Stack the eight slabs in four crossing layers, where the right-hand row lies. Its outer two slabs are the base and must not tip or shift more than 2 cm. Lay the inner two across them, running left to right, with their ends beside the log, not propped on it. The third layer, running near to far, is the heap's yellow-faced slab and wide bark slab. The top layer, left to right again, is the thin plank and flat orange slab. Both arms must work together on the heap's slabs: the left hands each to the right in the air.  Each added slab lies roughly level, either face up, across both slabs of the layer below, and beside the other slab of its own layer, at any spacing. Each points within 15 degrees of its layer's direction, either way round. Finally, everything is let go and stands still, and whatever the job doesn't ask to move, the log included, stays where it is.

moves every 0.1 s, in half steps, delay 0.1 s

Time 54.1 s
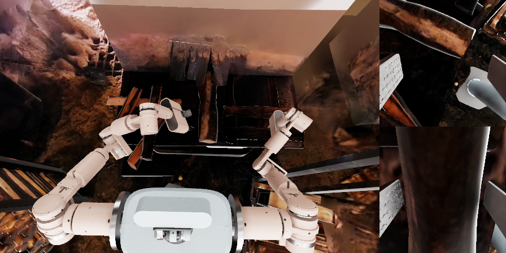C571 R621803339508600499498499400080e582746284 L497739339545588517535500406082e409714314

hold
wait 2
R500458500
R500416500
R478408510
R455418514
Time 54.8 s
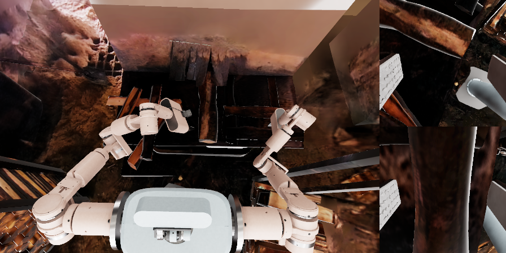C571 R620793339508600499498499400083e582743287 L497739339545588517535500406082e409714314

R444422516
R442420515
R442420517
R444420518
R444420516
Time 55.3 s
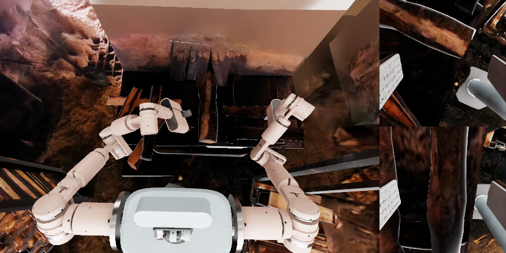C571 R606772342508600499498499400083e577735295 L497739339545588517535500406082e409714314

R442420515
R455438514
R469456510e468466518
R485476505e476480510
R493492503
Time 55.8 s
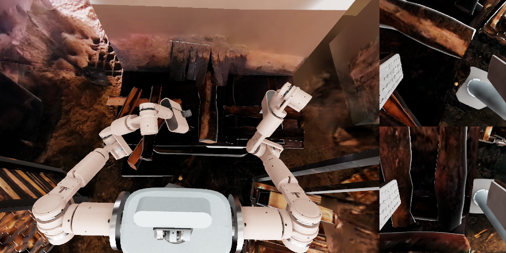C571 R595756345508600499498499400083e570725302 L497739339545588517535500406082e409714314

hold
hold
L495502507e496504499
L480508529499492496500e487518493
L456518557496484491500e474538485
L427532580496476491500e464554477
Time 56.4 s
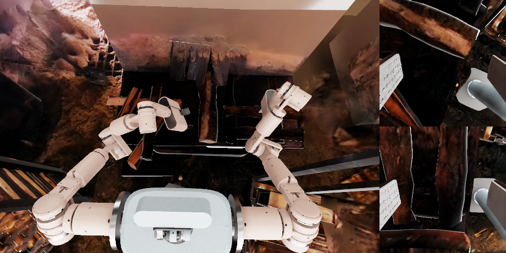C571 R594756345508600499498500400083e569724302 L494740343546587518538499408082e407717313

L396552596493468493500e455564467
L362574600493462495500e449572458
L327596595492456498500e443578446
L295616578489454504500e441578438
L276626552488454508500e442572432
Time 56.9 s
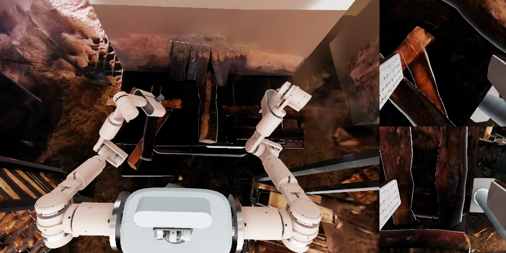C571 R594756345508600499498500400083e569724302 L460758368543586529565493424082e395734302

L266630522488456512500e445566426
L267626493487458516500e449558427
L286610471487462516500e454546432
L319590459489470516500e463536440
L361566459491478513500e474526454
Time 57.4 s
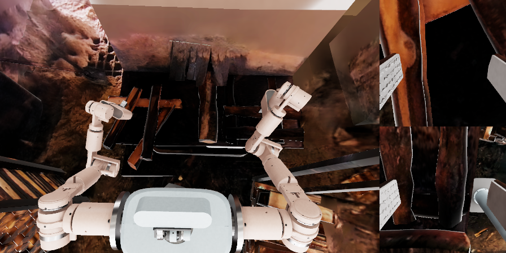C571 R594756345508600499498500400083e569724302 L402788370521593531588496453082e382748286

L418540472495486507500e485514473
L468516488497494504500e494504491
L494502497
hold
hold
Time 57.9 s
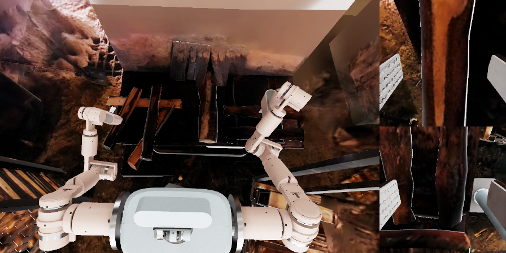C571 R594756345508600499498500400083e569724302 L387795365513595529592499461082e379751280

hold
L500512500498500498500
L498524500
L498520500
L500522500
L502526502
L502528500
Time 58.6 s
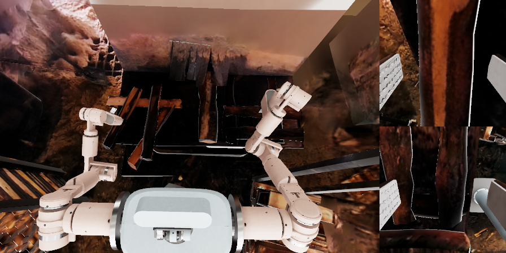C571 R594756345508600499498500400083e569724302 L387800365514595529592498461082e378752278

L502528500
L502528500
L502526500
L502522500
L500516500
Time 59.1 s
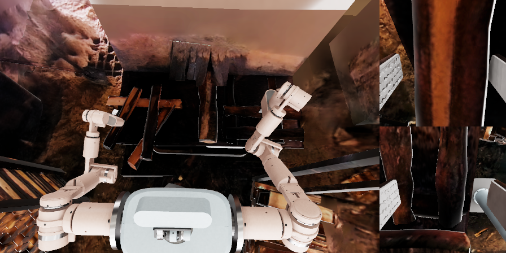C571 R594756345508600499498500400083e569724302 L387807366514595529592499461082e378753276

L500510500
L500504500500502498460e510500502
L500502500500502498460e510500502
L500500502500498500460
L500500500500498500460
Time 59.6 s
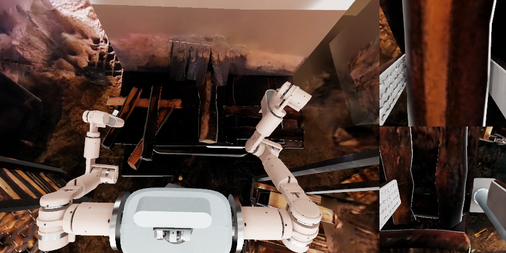C571 R594756345508600499498500400083e569724302 L387809366515595529591498460068e379754276

L500500500500500500460
L498486498
L498472498
L517442495
L535414497
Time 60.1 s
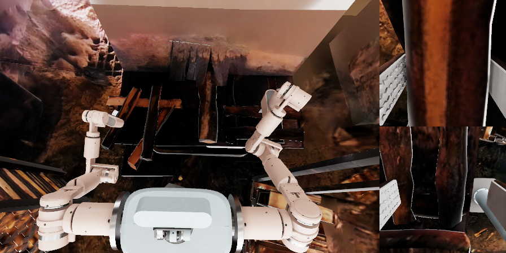C571 R594756345508600499498500400083e569724302 L387805364514595528592498461068e380753277

L533428498
L522448500
L512474502
L504492503
hold
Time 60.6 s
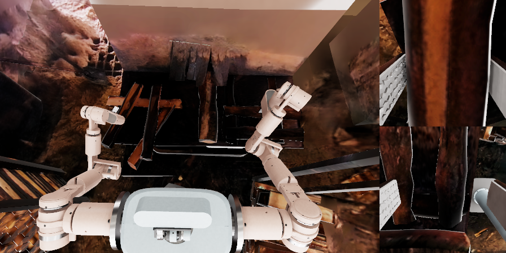C571 R594756345508600499498500400083e569724302 L393792363514595528592498460068e384751282

hold
L511496504e503496505
L546488513501506496490e509492514
L590478521502514492490e519484528
L632466526502520490490e527476538
L663454521502524490490e536468548
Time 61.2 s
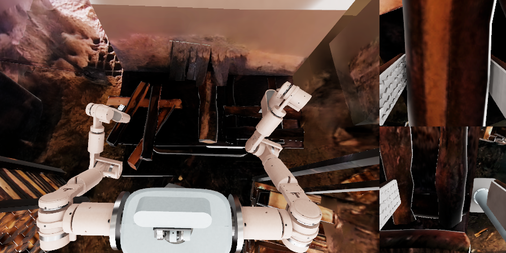C571 R594756345508600499498500400083e569724302 L406789366519594527589495455068e386749285

L685446512500530490490e543460553
L698440496500532492490e548452556
L700438476501532494490e552446557
L694440456500534498490e555440553
L678446443499534504490e559432552
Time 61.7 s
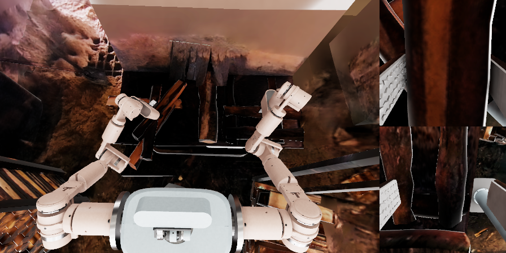C571 R594756345508600499498500400083e569724302 L455776364532593519575488434068e398738299

L656454432500532508490e560428548
L631464426500528512490e559430540
L604474426501522515490e557430533
L582482434503518515490e550436526
L557490446505514517490e545444519
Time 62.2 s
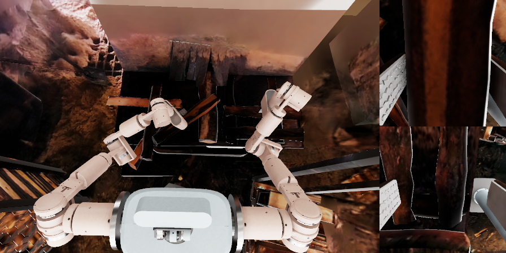C571 R594756345508600499498500400083e569724302 L489768346527596510559493419068e412721309

L539496459505510515490e539452512
L526498470504508511490e527466507
L513498484503504507490e515480505
L505498495e506492503
hold
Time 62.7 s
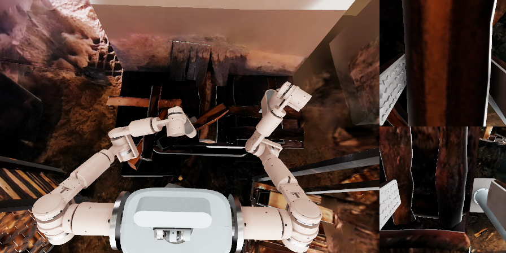C571 R594756345508600499498500400083e569724302 L497767338517598512554501416068e419712312

hold
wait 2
R493498507500498500500e498498500
R469494523504490501500e493494503
R437488543507482503500e487488504
R403482557509474504500e482480507
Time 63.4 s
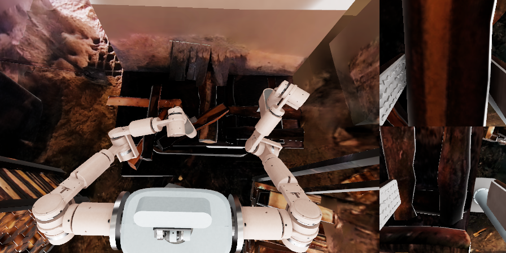C571 R590755348507600501503501400083e568723303 L497767338517598512554501416068e419711312

R376478560509468506500e480476508
R354478549507464505500e476472510
R339482534505462507500e474470507
R333486512500462508500e474468507
R339490491497466507500e476468508
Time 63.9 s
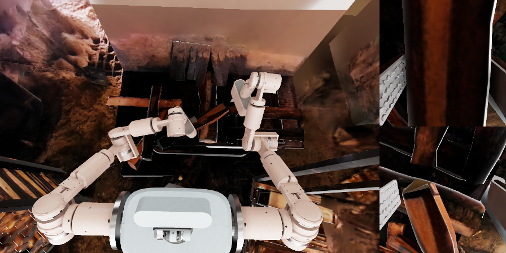C571 R554751360500600508531507405083e563717304 L497767338517598512554501416068e419711312

R352496473495470505500e476470506
R373504461491476502500e479472504
R395506455489480502500e483474505
R423508456492486500500e487480504
R448508465492492500500e489486502
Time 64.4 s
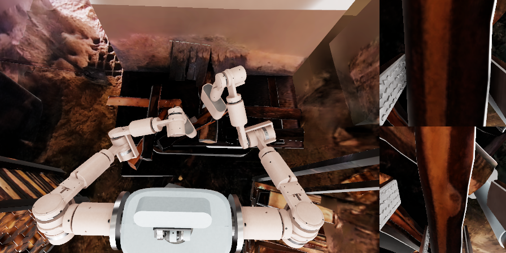C571 R520752351495600500551502414083e557710306 L497767338517598512554501416068e419711312

R470504478494494499500e494490501
R487500491e498496502
hold
hold
hold
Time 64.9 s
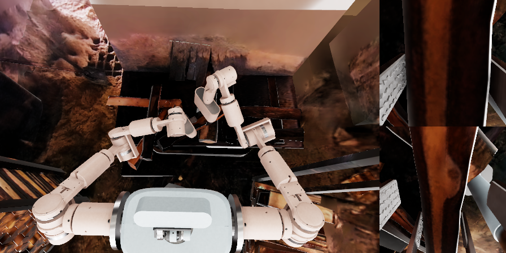C571 R515753348496600496554499416083e556708306 L497767338517598512554501416068e419711312

hold
R498530502e503518493
R493586503e506548481
R494600499e507554477
R499554496e503530486
R500514498
hold
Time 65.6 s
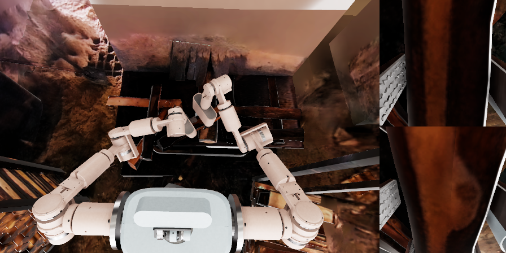C571 R513767347496600496554499416083e556715303 L497767338517598512554501416068e419711312

hold
hold
R500500500500500500460
R500502500500500500460
R500500500500500500460
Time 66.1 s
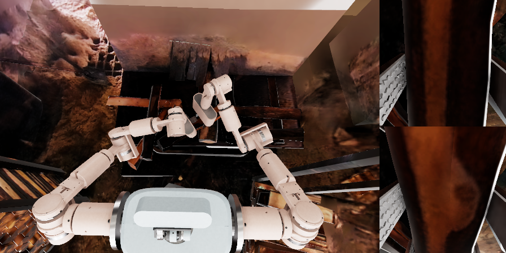C571 R513767348496600496554499416067e556715303 L497767338517598512554501416068e419711312

R500500500500500500460
R498500500502500500460
hold
hold
hold
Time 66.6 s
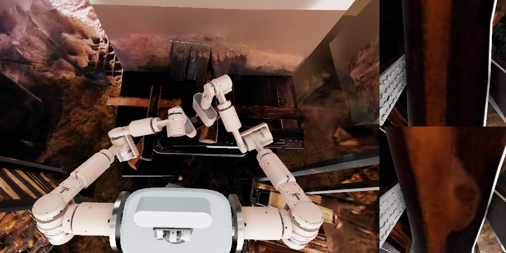C571 R513767348496600497553499415067e556715302 L497767338517598513553501415068e419711312

hold
L500500500498500500515
L500500500498500500515
L500500500500500500508
hold
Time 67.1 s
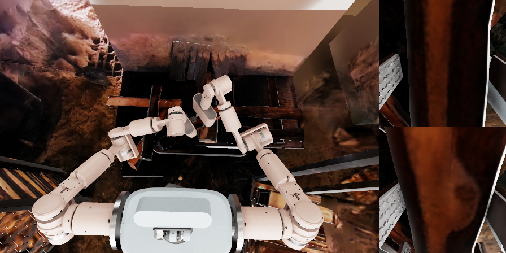C571 R513768347496600497554499416067e556715302 L497767338518598512554500416082e419711312

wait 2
L493464497
L487428491
L485414491
L485414491
L489434494e507476505
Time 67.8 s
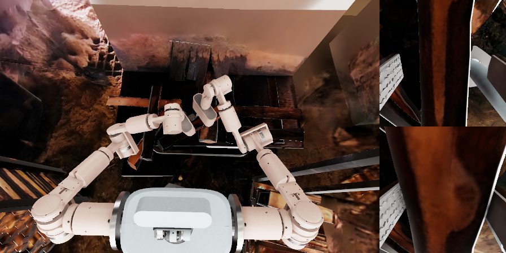C571 R513768348496600497554499416067e556715302 L495753336518598512554500416081e420706314

L493452497e508484502
L496476497
L498492500
hold
hold
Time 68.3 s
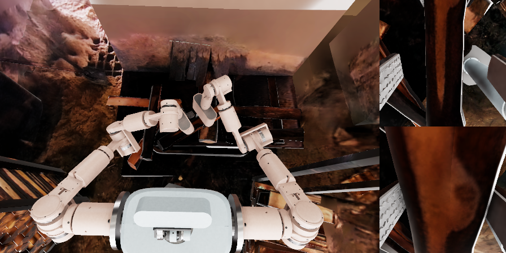C571 R513768348496600497554499416067e557715302 L493745336518598512553501415081e421702315

R504500503e502498502
R508500512e502498502
R514498521502498502490e504496503
R522496533504496503490e505496505
R532496543504496501490e507494507
R541496549506496501490e509492508
R551496555506496501490e511494508
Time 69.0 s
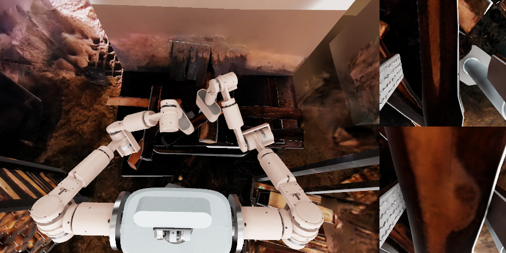C571 R519767355494600499557502418067e558714304 L493744336518598512553501415081e421702315

R562498557506494501490e512492511
R572500559506494499490e514490511
R582500559506494499490e516488513
R591502556504490499490e518486514
R598506552503490496490e520484514
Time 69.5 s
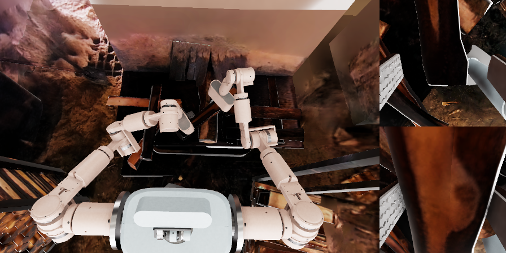C571 R537767370494600504564507423067e561712306 L493744336518598512553501415081e421702315

R603508545503490494490e522486514
R611510538503486494490e522486512
R614514530501484496490e524486513
R614518520499484496490e526482515
R614520510497484495490e528484514
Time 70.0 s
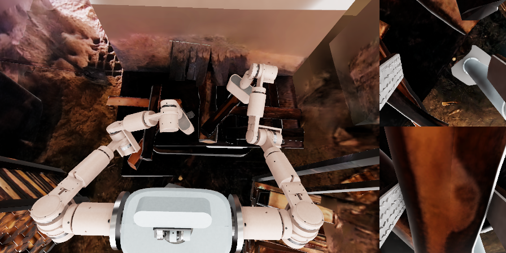C571 R565770381497600506575506434067e567708310 L493744336518598512553501415081e421702315

R612522501495482495490e528482514
R607524494495478495490e528482512
R600524487494478497490e528484512
R593526481493478497490e531484510
R586528476492476498490e531484510
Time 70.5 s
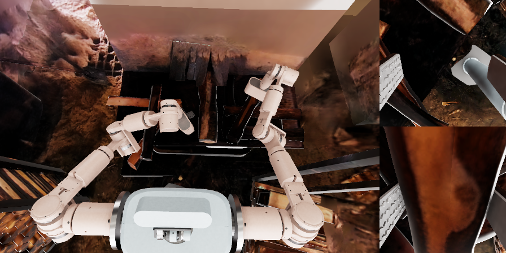C571 R593776380500600501587501452067e574704313 L493744336518598512553501415081e421702315

R579528472492474500490e529484508
R569528471492476500490e529486508
R563526471493476503490e527488505
R554524472493476503490e526488505
R546522472493478503490e522490504
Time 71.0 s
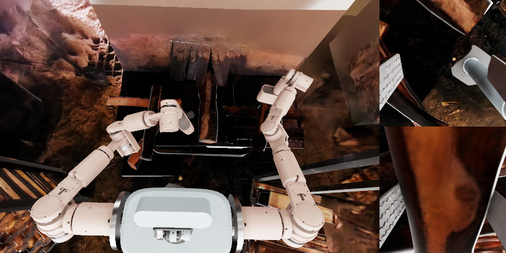C571 R612783373500600494597499475067e581701315 L493744336518598512553501415081e421702315

R538520475495478503490e520492504
R530518479495482503490e516494503
R522516482497486504490e516494501
R519510485498486502490e510496502
R512508490498490502490e508496502
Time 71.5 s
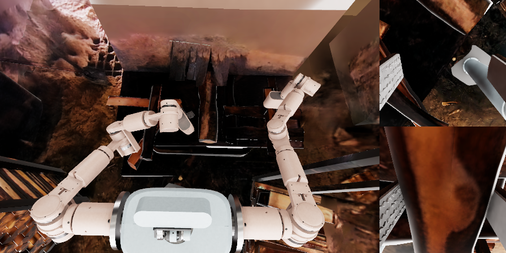C571 R621788368499600491600501493067e586699315 L493744336518598512553501415081e421702315

R507504495e506496501
Re502498500
hold
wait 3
R500512500e504504499
R500536500e513514496
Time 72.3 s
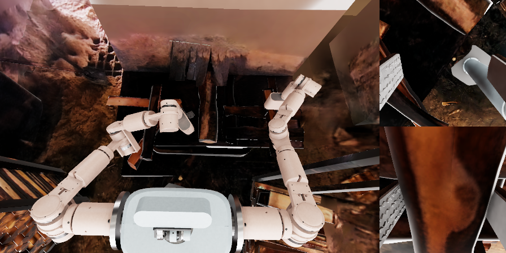C571 R621789367498599490600502496067e587698315 L493744336518598512553501415081e421702315

R500542498e515516495
R501526496e509510498
R500506498
hold
hold
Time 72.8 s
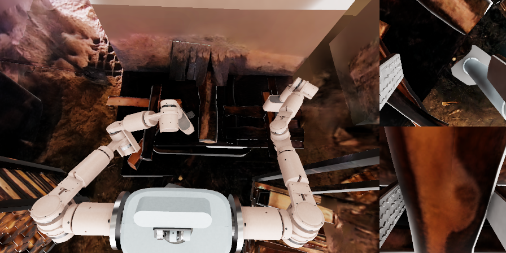C571 R622795367498599490600502497067e589701315 L493744336518598512553501415081e421702315

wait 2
R500502500
R500504500
R500506500
R500506500e510520492
R500506500e510524490
R500508498
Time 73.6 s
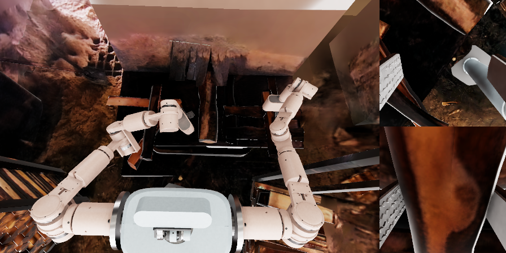C571 R621796367498600490600502497067e590702314 L493744336518598512553501415081e421702315

R502506498
R500504498
R500500500
R500500500
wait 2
R500500500500500500516
R500500500500500500516
